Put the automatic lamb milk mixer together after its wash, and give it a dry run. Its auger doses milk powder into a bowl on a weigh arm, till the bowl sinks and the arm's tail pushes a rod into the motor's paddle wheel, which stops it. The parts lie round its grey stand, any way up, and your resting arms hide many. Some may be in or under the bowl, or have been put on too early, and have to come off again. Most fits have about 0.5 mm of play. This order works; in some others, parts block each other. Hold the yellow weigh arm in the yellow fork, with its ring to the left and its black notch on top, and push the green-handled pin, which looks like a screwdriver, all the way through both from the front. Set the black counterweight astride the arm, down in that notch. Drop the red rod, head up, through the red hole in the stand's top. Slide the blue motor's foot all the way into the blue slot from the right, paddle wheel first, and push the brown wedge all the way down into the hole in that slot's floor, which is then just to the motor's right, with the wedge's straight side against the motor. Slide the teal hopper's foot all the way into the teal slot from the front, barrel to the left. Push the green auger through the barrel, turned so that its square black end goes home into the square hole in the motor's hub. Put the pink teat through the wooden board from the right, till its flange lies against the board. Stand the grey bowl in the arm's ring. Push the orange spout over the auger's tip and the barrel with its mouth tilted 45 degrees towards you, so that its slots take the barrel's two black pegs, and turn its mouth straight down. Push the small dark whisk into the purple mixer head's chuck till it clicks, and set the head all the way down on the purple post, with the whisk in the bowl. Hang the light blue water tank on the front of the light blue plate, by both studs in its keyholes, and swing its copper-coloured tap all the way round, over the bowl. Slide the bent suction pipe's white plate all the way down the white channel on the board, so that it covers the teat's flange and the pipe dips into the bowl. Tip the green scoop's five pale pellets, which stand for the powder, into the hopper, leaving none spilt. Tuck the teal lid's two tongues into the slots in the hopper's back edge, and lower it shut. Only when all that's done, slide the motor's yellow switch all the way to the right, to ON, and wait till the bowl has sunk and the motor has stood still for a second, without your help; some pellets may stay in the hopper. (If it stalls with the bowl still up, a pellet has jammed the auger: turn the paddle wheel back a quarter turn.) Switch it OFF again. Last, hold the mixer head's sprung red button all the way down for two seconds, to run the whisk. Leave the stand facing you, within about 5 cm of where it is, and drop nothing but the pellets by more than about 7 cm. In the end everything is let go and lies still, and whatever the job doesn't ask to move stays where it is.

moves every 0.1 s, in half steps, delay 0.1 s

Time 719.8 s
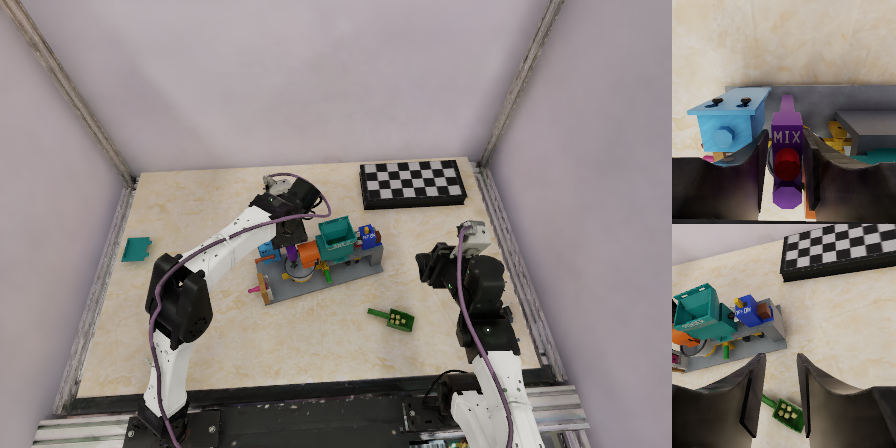C556 R553692360475529592594529516034 L468717385484585551595500530035

L498492501
L498486501
L497476503
L495470504
L492462500
L489456499495500504500
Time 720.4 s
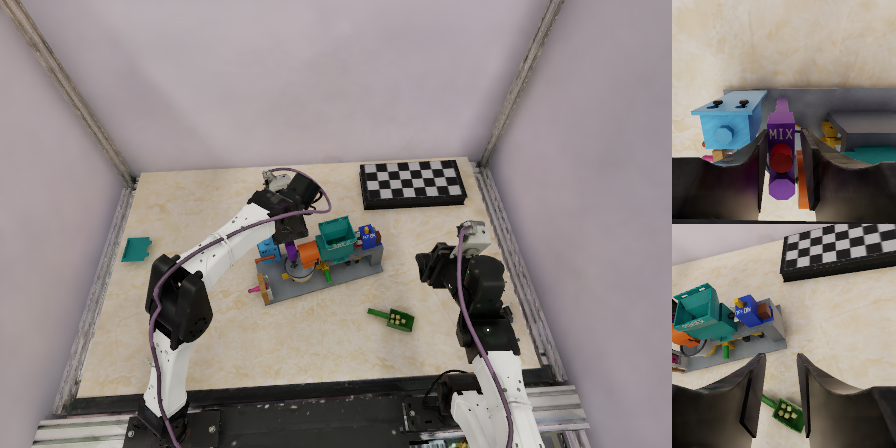C556 R553692360475529592594529516034 L469712387485584553595498530035

L490450488493502506500
L496442478493502504500
L495458476493502504500
L493484475492502507500
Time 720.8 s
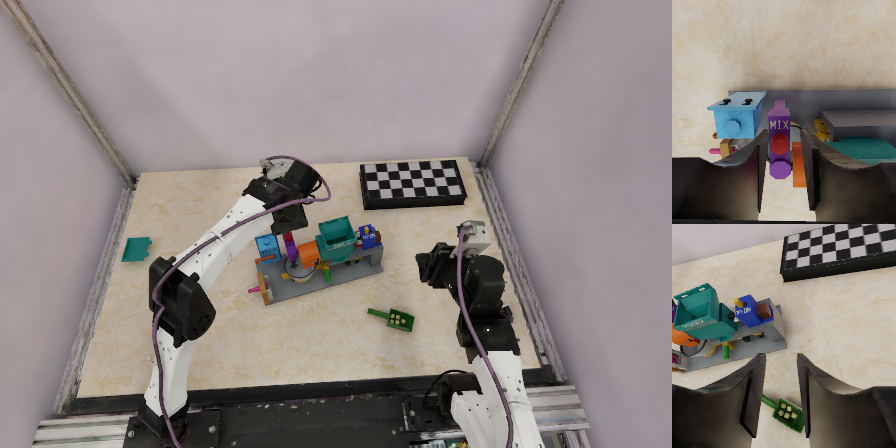C556 R553692360475529592594529516034 L470703388486583555595496530035

L489510476488500508500
L489516478488500508500
L492514481492500507500
L496510487493500504500
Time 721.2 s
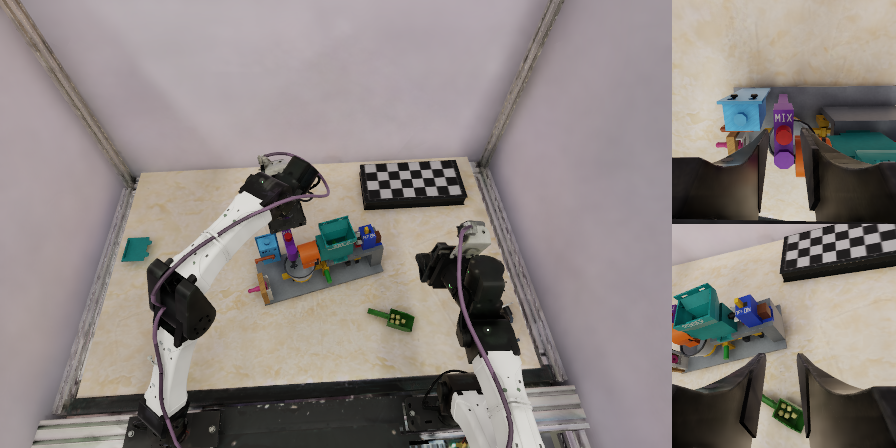C556 R553692360475529592594529516034 L469701387485583553595498530035

L497506490
L498506492
L501504496
hold
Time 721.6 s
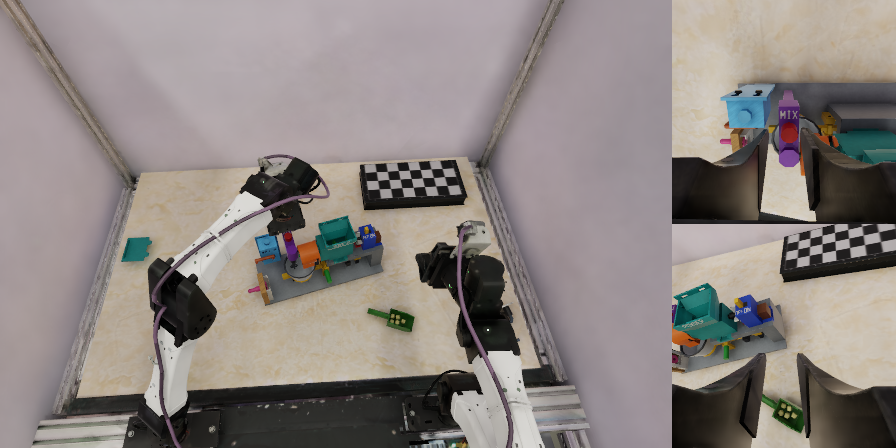C556 R553692360475529592594529516034 L468702386484585551595500530035

hold
hold
L485494490498502494465
L465486481497502490465
L442484467497504482479
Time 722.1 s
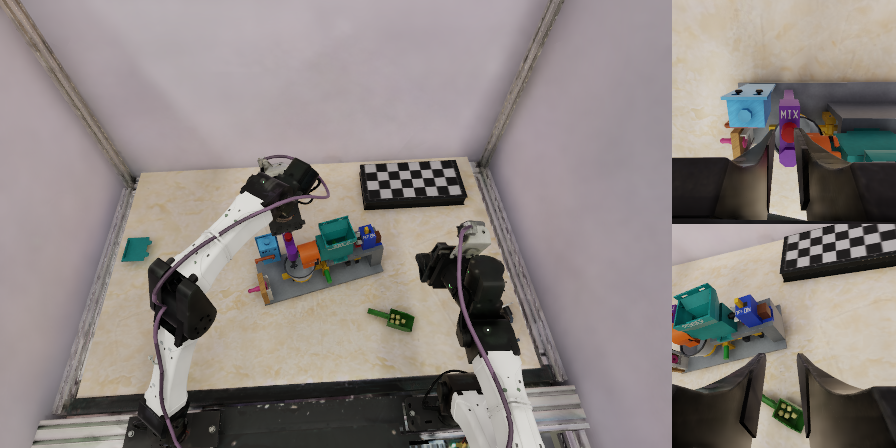C556 R553692360475529592594529516034 L467704385483585550595501530011

L429464458500506473500
L416470456502508470500
L425478466509510466500
L450486479512512469500
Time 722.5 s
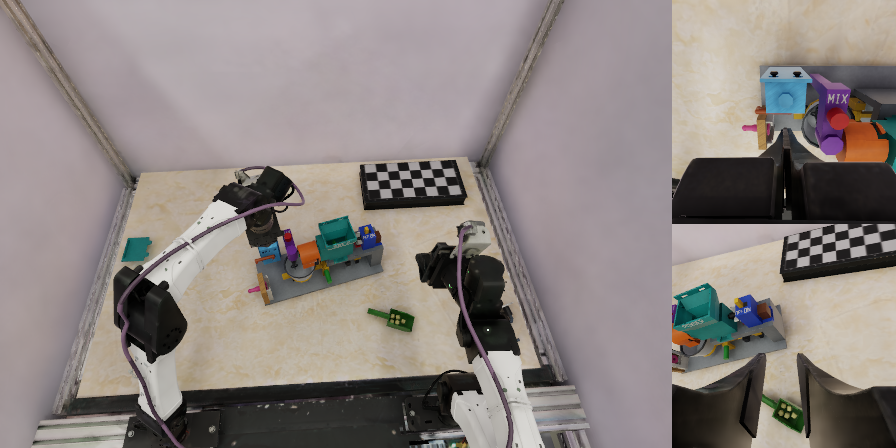C556 R553692360475529592594529516034 L455704376488589544595497532000

L472506491512516471500
L488516508513516473500
L491524511514516475500
L496508514513512480500
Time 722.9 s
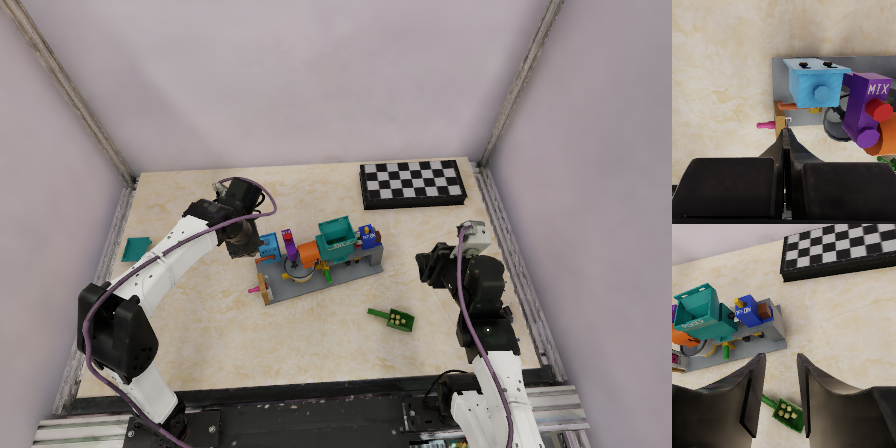C556 R553692360475529592594529516034 L448709372498590544594487530000

L502498520516510483500
L507488523518510484500
L504492520517510487500
L498494515513508488500
